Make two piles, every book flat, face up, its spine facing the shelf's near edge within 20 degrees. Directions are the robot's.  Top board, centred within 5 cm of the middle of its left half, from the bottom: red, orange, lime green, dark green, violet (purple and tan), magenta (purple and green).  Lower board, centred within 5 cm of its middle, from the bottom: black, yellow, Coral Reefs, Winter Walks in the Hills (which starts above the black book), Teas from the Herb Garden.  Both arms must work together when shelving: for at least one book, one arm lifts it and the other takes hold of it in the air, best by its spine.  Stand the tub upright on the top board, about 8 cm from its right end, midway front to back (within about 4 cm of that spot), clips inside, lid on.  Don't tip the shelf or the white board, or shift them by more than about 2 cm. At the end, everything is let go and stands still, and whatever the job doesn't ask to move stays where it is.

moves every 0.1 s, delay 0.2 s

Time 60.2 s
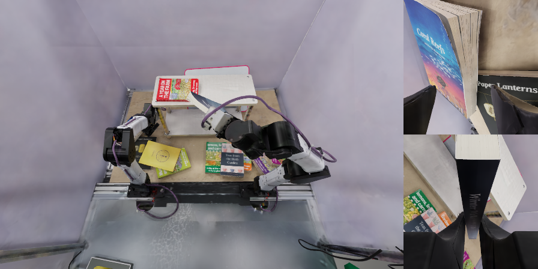C560 R524622336458538582552436556015 L407719385455580539571559461071

R519481515512517503490
R518483513510515502490
R517487511509513501490
R516490509507511499490
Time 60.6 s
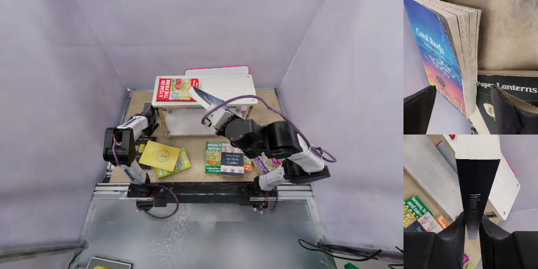C560 R524619338462532587558435550015 L407719385455580539571559461071

R514492506506509499490
R512495505505507498490
R509496503504505498490
R506498502502503498490
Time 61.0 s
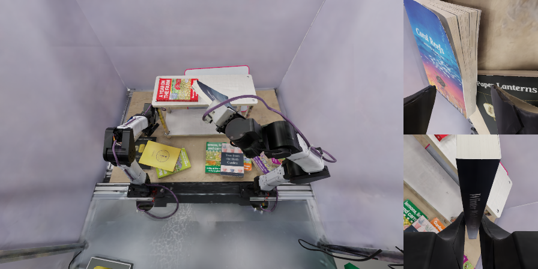C560 R527617340467528590561434543015 L407719385455580539571559461071

R504500501
hold
hold
hold
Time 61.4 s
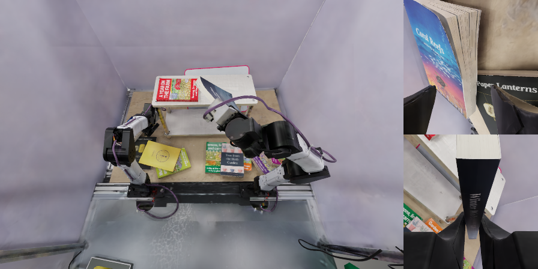C560 R528616341470526592563433539015 L407719385455580539571559461071

hold
hold
hold
hold
R503497506503502493490
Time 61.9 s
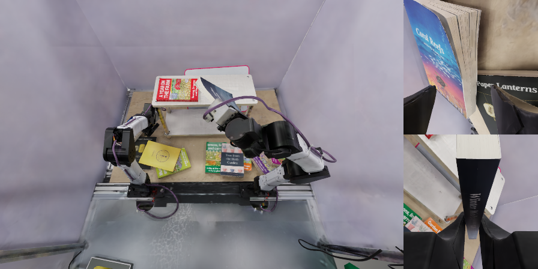C560 R528616341471526592562432539015 L407719385455580539571559461071

R507494513506504486490
R510494520508506479490
R511494524509508476490
R510496527508509475490
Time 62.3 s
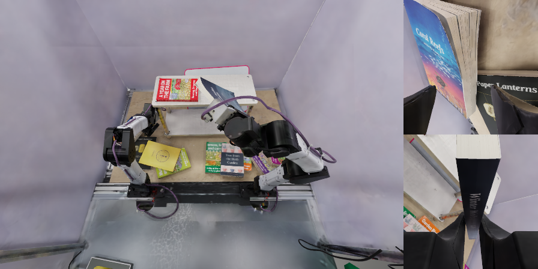C560 R530616343474526593557427537015 L407719385455580539571559461071

R508499528507510474490
R506504530505510473490
R504507530504510472490
R504509531503511473490
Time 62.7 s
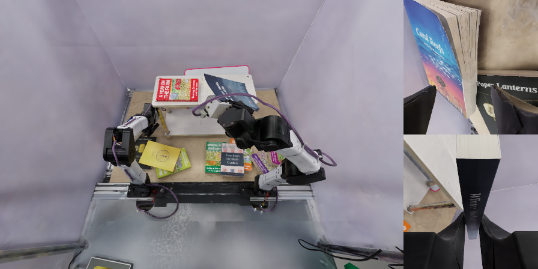C560 R535615352491525596538411526015 L407719385455580539571559461071

R505510531503511474490
R505512531502512475490
R505514530502512475490
R502522525502509481490
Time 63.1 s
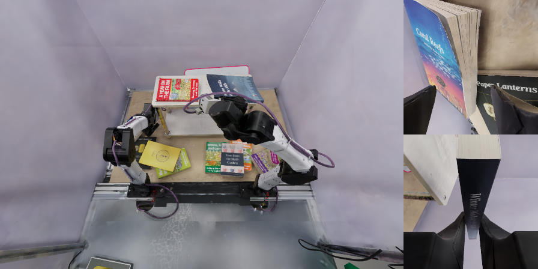C560 R538619361508524597515404523015 L407719385455580539571559461071

R500530521502506487490
R499528514502503494490
R501521509504502501490
R504512505505501506490
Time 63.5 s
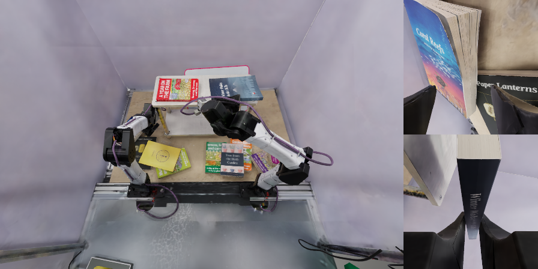C560 R538629369520523595496403524015 L407719385455580539571559461071

R505511504505501507490
R504509503504500506490
R501509504504500506490
R500508503503499505490
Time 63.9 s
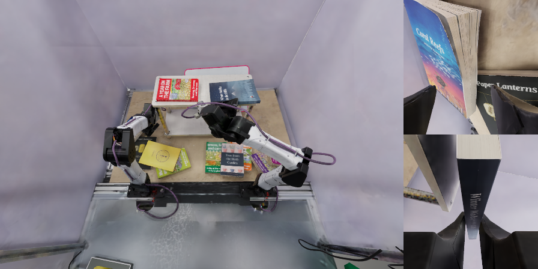C560 R538636371522521595495403523015 L407719385455580539571559461071

R500507503503499505490
R501506502502499505490
R501507502501499504490
R501508502501499503490
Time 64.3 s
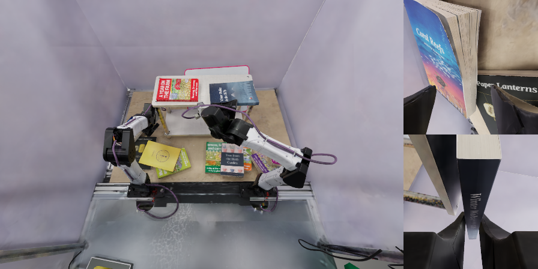C560 R538639372522520595497402521015 L407719385455580539571559461071

R501509502500498503490
R501508502
R501506501
R500506501
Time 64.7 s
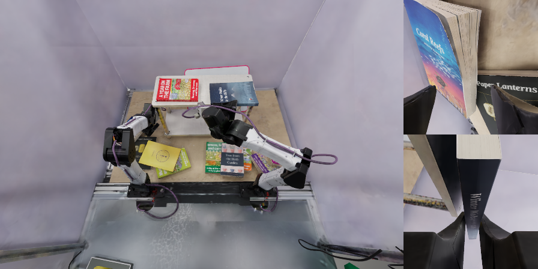C560 R538640372523519596499402520015 L407719385455580539571559461071

R500506500
R500506500
R500506500
R499505500
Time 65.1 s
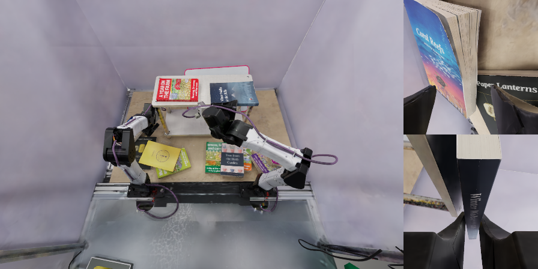C560 R538640373523519596499402519015 L407719385455580539571559461071

R498505501
R497505501
R497505502
R497505501
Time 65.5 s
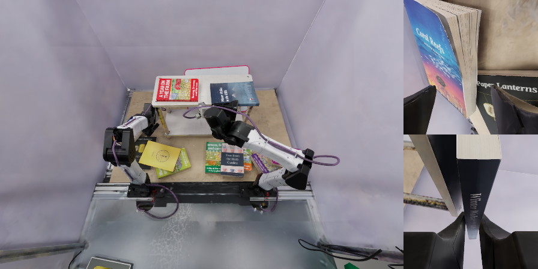C560 R539640372522519596500402519015 L407719385455580539571559461071

R497505501
R497505501
R497505501
R498504501
R498504501
R498504501
R498504501
R498504501
R498503501
R498503501
R498503501
R498502501
R498502501
R498502501
R498502501
R498502500
R498502500
R498502500
R498504500500500499514 L496509503
R498506500 L492517506
R498508500500500499515 L489525509
R503500498503503499500 L486531512
R507491496505505500516 L489527510
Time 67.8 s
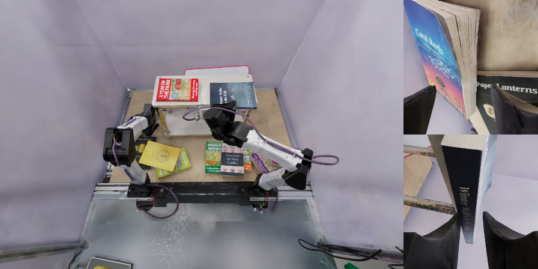C560 R536647373517524596498403525028 L406721385455580539571559461071

R509489496506505500515 L494518508
R509485481507506501511 L494509509504500503500
R510483466507506500500 L491508508504499506500
R512479465507506500500 L491508506503499506500
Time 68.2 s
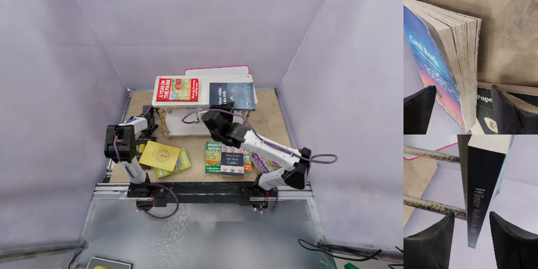C560 R536649373516526595498404527044 L404725387455580540570559461071

R515470459507506499500 L488505508504498509500
R519462458507508499500 L487503508505498510500
R520459462508508499500 L488503507505498510500
R520464474509509497500 L487503508505499512500
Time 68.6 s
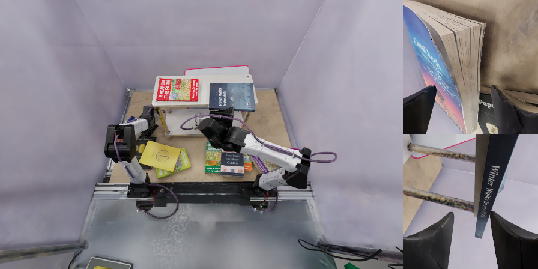C560 R534650365514528595499404528045 L402726388452577543568563463071

R523473486510509495500 L486501509506499513500
R520474493511508494500 L484501510507499514500
R516471497513506496500 L484500511507498515500
R513468498514505497500 L487499510506498512500
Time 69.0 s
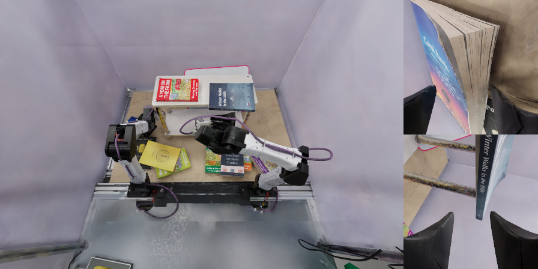C560 R536648357516532593501405532045 L399726389444569546561572466071

R511467499514505498500 L491499509505498509500
R511469499513505498500 L492488506506498509500
R510472499512504498500 L493480506506498510500
R509478499510504497500 L493477505506498511500
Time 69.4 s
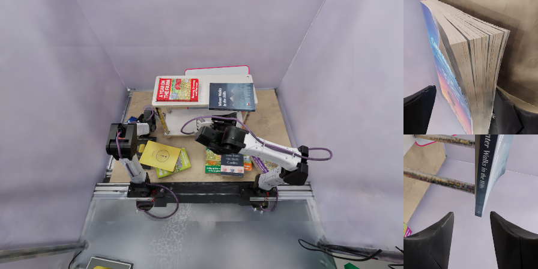C560 R537646357518529594501404529045 L397726390440564548556577468071

R507485499507503497500 L493472506507498511500
R505489500506502498500 L493470507508497510500
R503494500504502499500 L493470508508497508500
R501497500 L494470508508497507500
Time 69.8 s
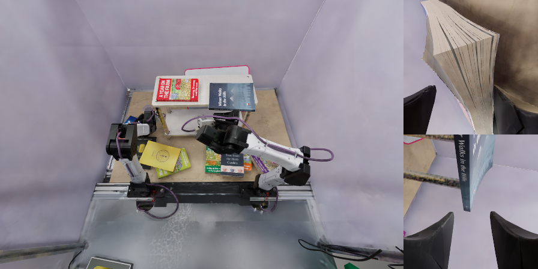C560 R538641357521522595500403523045 L395724390437560549551580468071

L494471509508498507500
R499503500 L495472509508498507500
R498504500 L495475509507498506500
R498504500 L496478509507498505500
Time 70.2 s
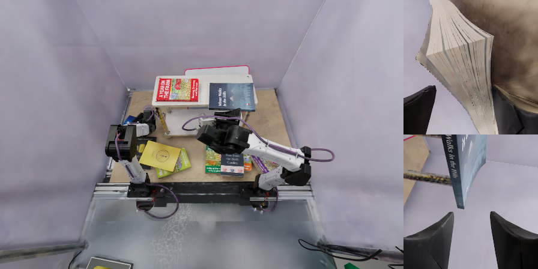C560 R539639357522519596499402520045 L395721390435558549549581469071

R498504500 L496479508507497504484
R498504500 L497479508507497504484
R499503500 L497479508507497504469
R499503501 L497478508507497504480
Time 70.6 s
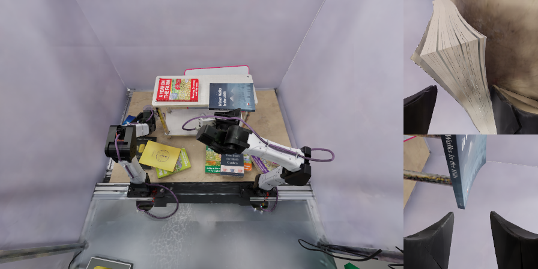C560 R539639357522519596501402519045 L394720390434557550548582469057

R499503501 L497478508507498504467
R499502501 L497478509507498504480
R499502501 L497478509507498503467
R499502501 L497477509506498504471
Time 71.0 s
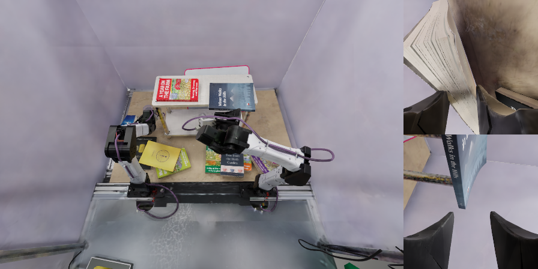C560 R539640357522519596501402519045 L394719390434556550548582470030

R499502500 L497478508506498504471
L497478509506498504471
L497478509506498504490
L497478509506498504490
L497478509506498504490
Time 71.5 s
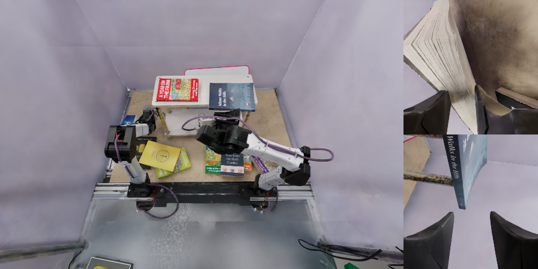C560 R539640357522519596500402520045 L394719390434556550548582470030

L497480509506498504490
L498482508505498503490
L498487506504499503490
L499492504503500502490
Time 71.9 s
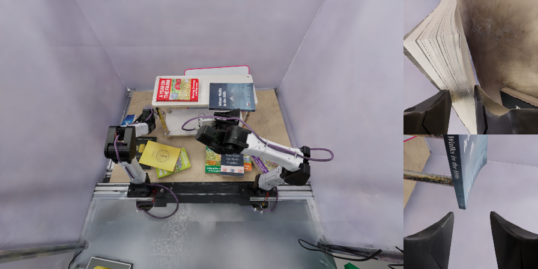C560 R539640357522519596500402520045 L394716391433554550547584473028

L500497502
L499498501
L499499501
hold
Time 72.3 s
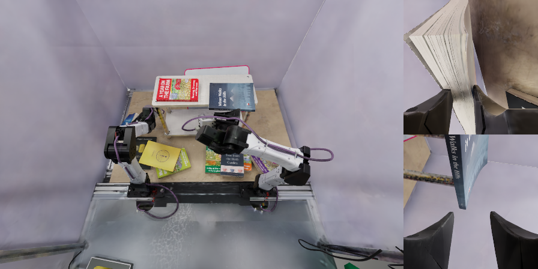C560 R539640357522520596500402520045 L394714392432553551546585474026

hold
hold
L498501498
L498501498
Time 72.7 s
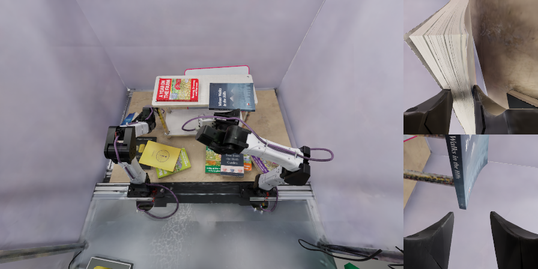C560 R539640357522520596500402520045 L394714393432552552546585475026

L498502497
L498502497
L499503496
L499503496
